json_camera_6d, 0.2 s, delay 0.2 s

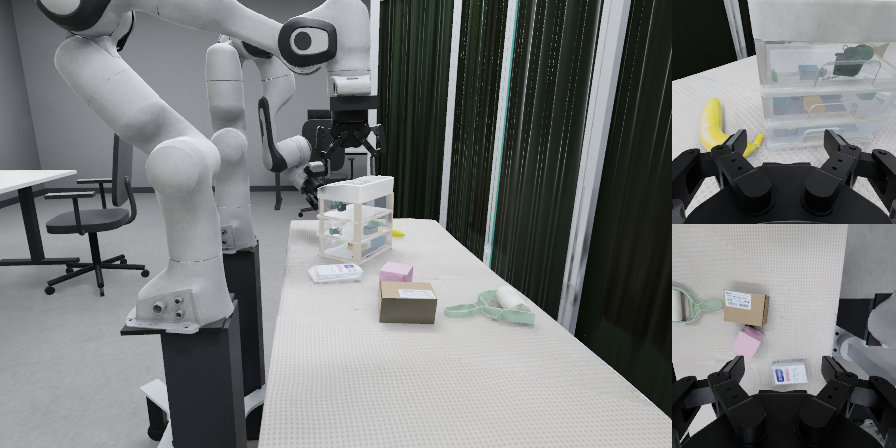R 32 -109 887, 3 96 29, -100 5 -7, 85. L 3 -46 1473, 64 64 -42, -65 18 -74, 85. Camera 440, 0 -97 -26
{"right": {"position": [0.032, -0.109, 0.887], "rotation": [0.079, 0.285, -0.955, -0.996, 0.054, -0.066], "gripper": 0.085}, "left": {"position": [0.003, -0.046, 1.473], "rotation": [0.402, -0.745, -0.533, -0.652, 0.176, -0.737], "gripper": 0.085}}

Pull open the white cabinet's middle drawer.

{"right": {"position": [0.032, -0.109, 0.887], "rotation": [0.079, 0.285, -0.955, -0.996, 0.054, -0.066], "gripper": 0.085}, "left": {"position": [-0.005, -0.041, 1.464], "rotation": [0.337, -0.823, -0.458, -0.567, 0.211, -0.796], "gripper": 0.085}}
